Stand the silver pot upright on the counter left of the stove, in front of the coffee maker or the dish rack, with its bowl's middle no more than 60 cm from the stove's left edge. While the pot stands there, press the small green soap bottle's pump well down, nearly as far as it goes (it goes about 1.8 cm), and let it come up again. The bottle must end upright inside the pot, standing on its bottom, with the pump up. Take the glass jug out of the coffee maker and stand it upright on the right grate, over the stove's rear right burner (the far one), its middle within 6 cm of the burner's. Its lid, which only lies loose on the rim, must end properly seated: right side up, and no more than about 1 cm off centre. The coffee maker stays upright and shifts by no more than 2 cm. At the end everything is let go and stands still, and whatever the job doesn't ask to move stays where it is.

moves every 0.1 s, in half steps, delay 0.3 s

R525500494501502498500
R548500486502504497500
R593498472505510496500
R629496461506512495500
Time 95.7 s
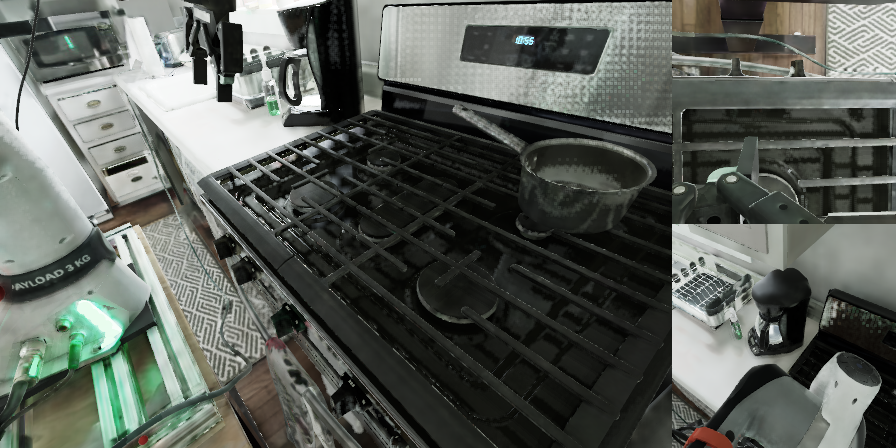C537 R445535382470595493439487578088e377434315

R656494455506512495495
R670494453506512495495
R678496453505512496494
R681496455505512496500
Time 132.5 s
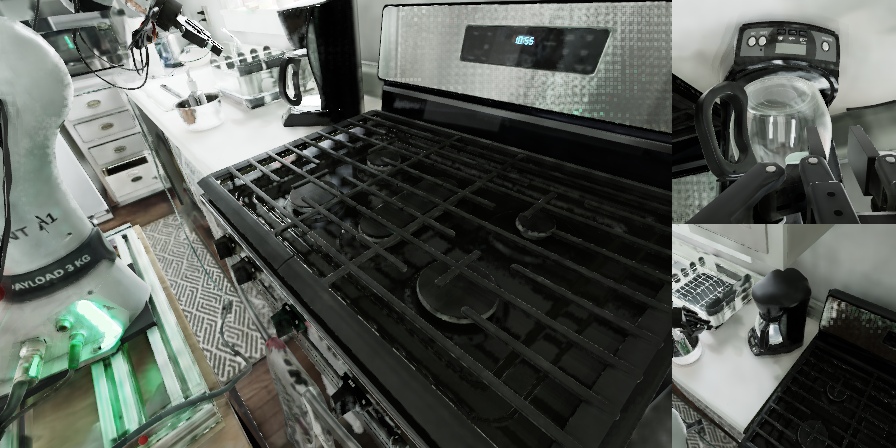C537 R417537505568573508492496600023e386451385

R573526480498568513509
R568524483498564513505
R550524490499554512506
R537520498499544512500
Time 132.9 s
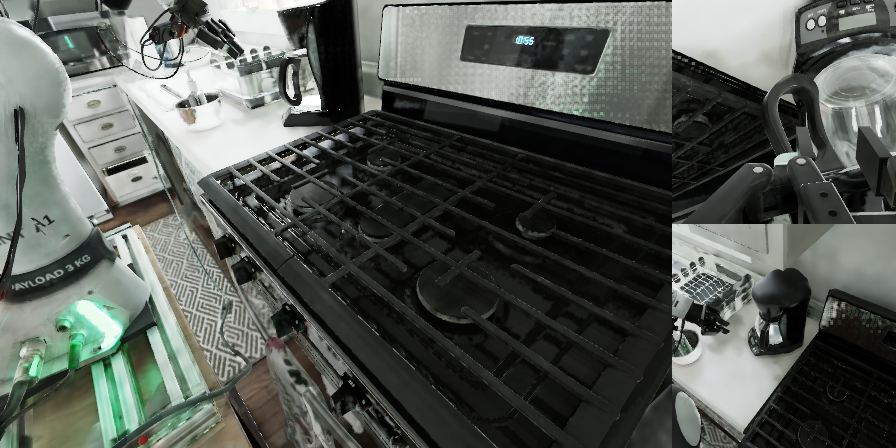C537 R432539498562577484528497596033e390457392

R514516505498528509500
R499514512500516507500
R488512513500508507500
R483510512498506506500
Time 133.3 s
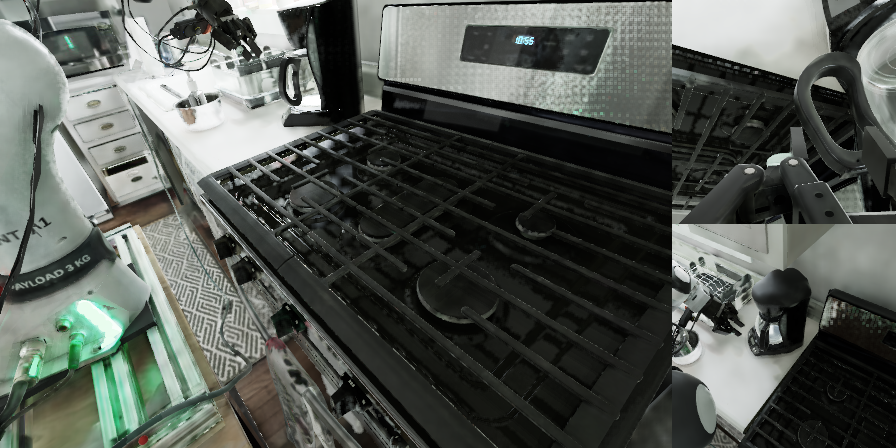C537 R441541494554578470550498587039e393462397

R486508509498504506500
R486508509498504506500
R490506510
R496502509
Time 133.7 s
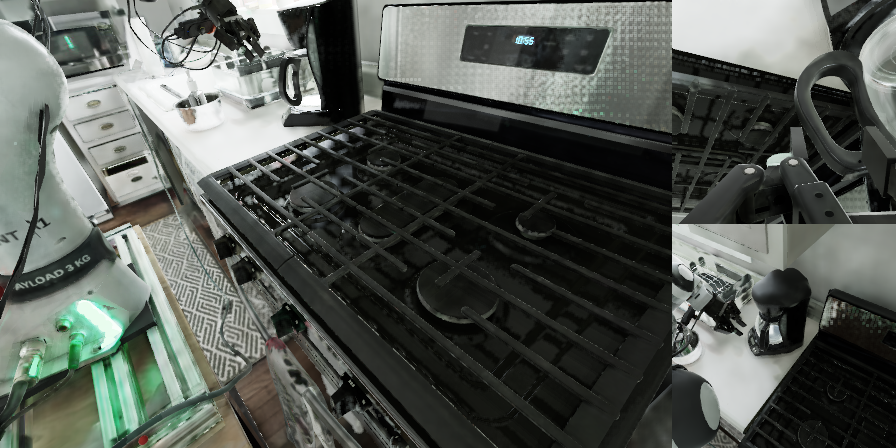C537 R441541494553579469552499585039e394465399

R500498507
R502496504
R502494501
R503496500
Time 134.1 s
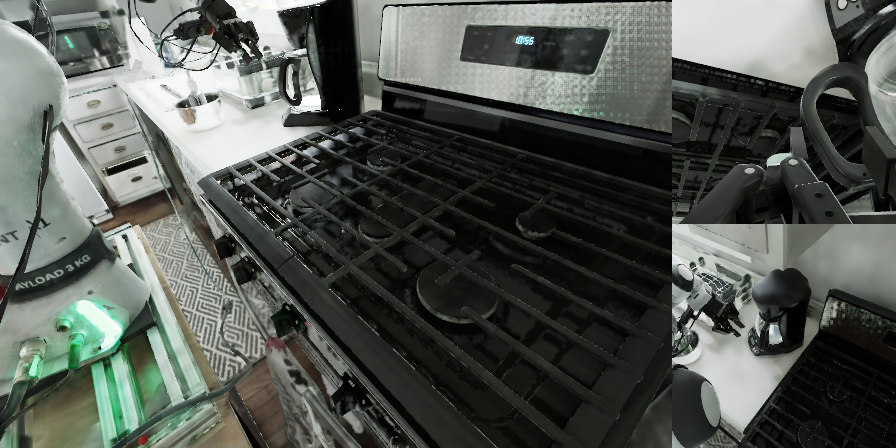C537 R439543495551580468554500584039e394467400

hold
hold
hold
hold
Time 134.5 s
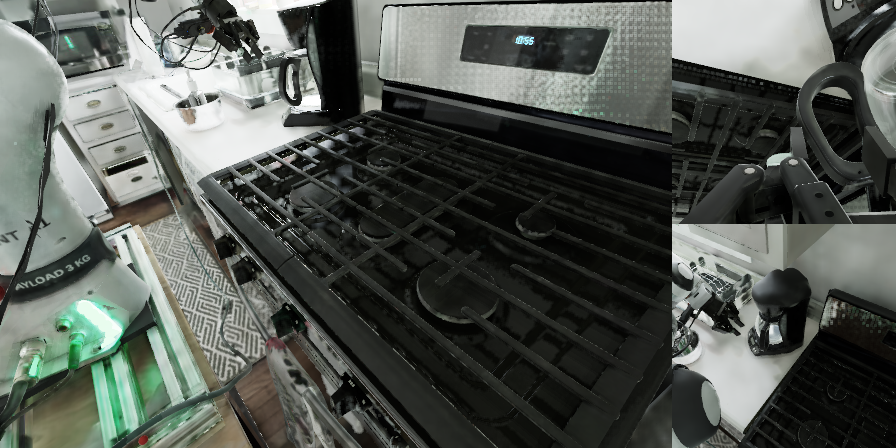C537 R439542496551580468554500584039e394468400

hold
R514520488492500497500
R527538480483500492500
R542558471477500488500
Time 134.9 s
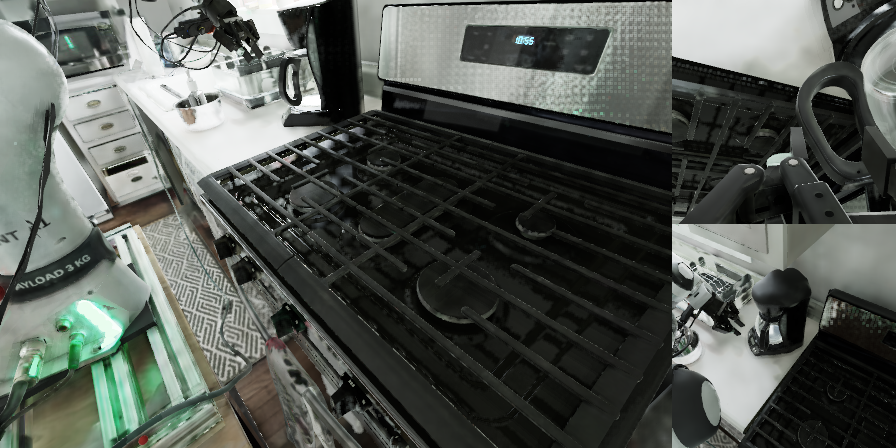C537 R439542496551580468553500585039e394468401

R553570470474498485500
R559570472481498486500
R559562474488496489500
R554548478496496492500
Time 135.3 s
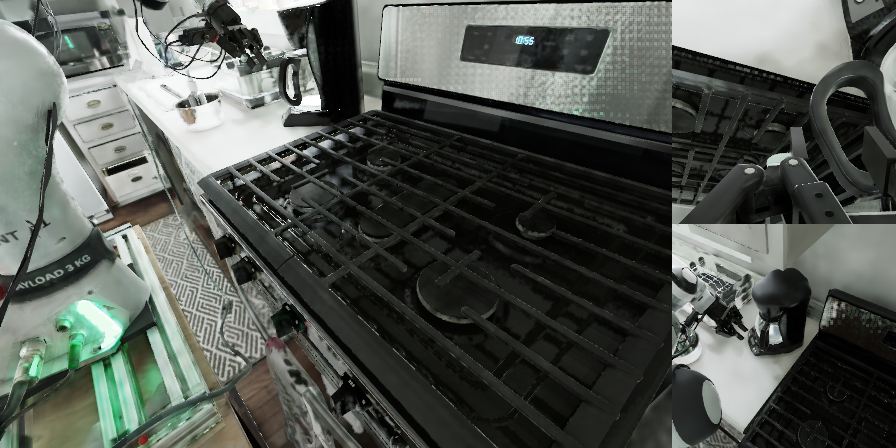C537 R443549491552575460554507584039e394471402

R548536479499496494500
R543528480501496496500
R538524479502496497500
R537516478502496497500
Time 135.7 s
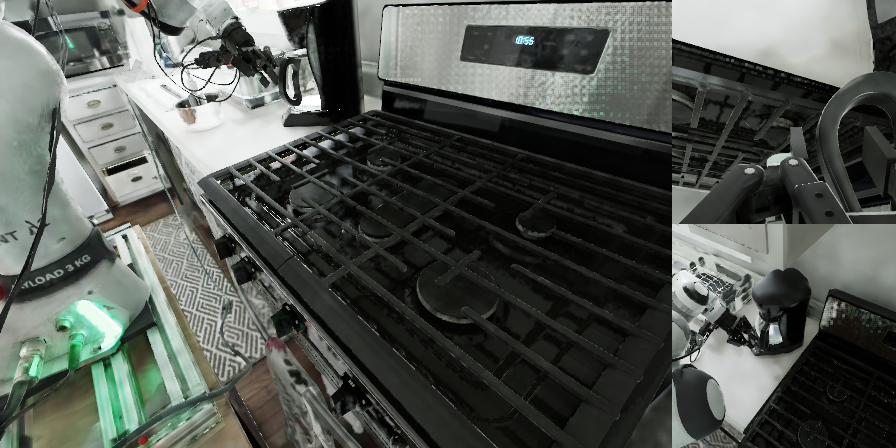C537 R450559487555571455555511583039e395475405

R536508475502496497500
R535498474504496498500
R532492474504494498500
R523490480504494498500
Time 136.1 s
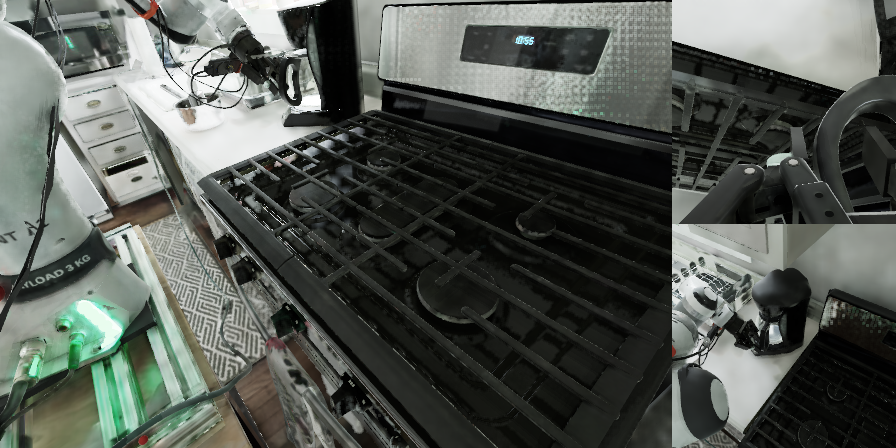C537 R456563485555570454555511583039e397475405

R513490482504494498500
R505492486504494498500
R504492488
R503492490
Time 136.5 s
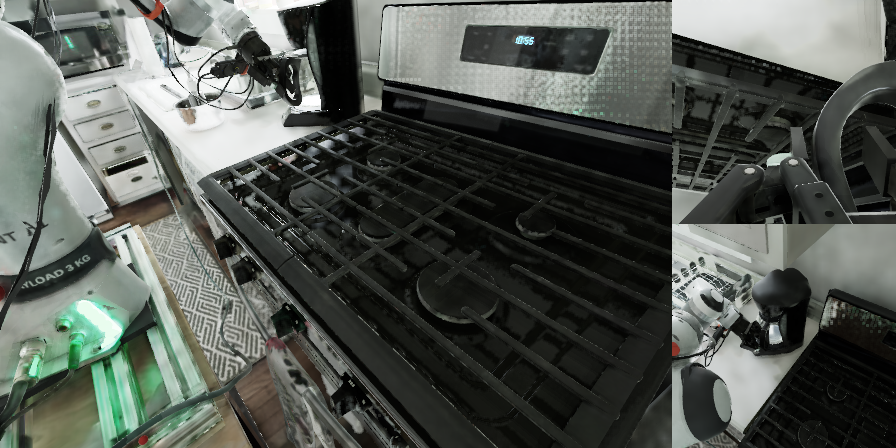C537 R459563483555570455555510583039e398473404

R503492490
R501494488501498498462
R497500488500500500462
R497506488500502500466
